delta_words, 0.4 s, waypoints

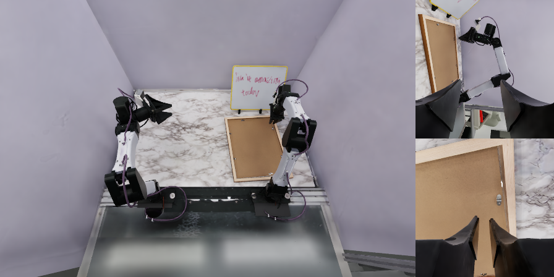R 406 876 623, 2 96 28, 99 1 -12, 18. L -177 633 515, 78 12 61, 13 -99 2, 59. Camera 959, 1 87 49, 100 -1 0

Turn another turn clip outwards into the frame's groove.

R right 22 down 17 near 9 tipnear 1 ccw 2 close 1 L right 0 tipaway 0 open 1
